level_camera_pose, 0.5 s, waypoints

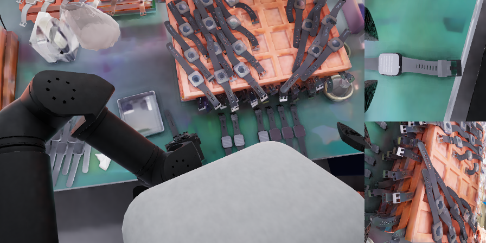R 453 641 188, -40 57 72, 87 0 49, 92. L -5 832 143, -9 96 28, -93 2 -36, 52. Camera 886, 0 97 25, 100 0 0
R613660297460557572587500549092 L499708286491596528407502464052

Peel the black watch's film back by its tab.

L499708283489595529406500465052
